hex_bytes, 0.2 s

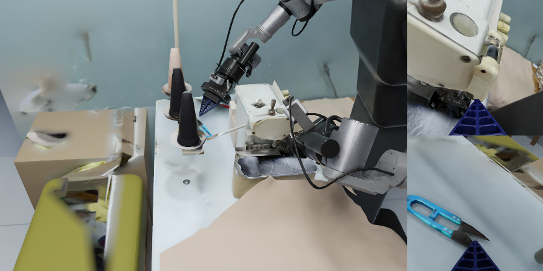R -9 739 1074, -57 50 -65, -81 -21 55, 0. L 261 576 750, -7 45 89, 80 -51 33, 0. Camera 772, 0 62 79, 100 0 0

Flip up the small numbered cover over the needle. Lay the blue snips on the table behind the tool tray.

84F7EE96F800800800FFF80482982F8007F8806FFF
